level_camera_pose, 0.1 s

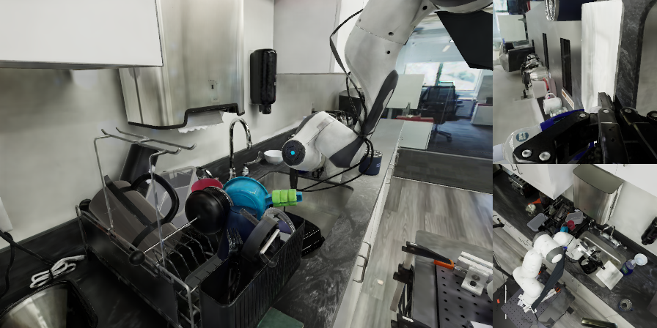R 300 312 877, 52 35 78, -23 94 -27, 4. Camera 437, 0 34 94, 100 1 0
R575578469552535578477594473004

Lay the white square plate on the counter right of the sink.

R582592484556518581489598486000
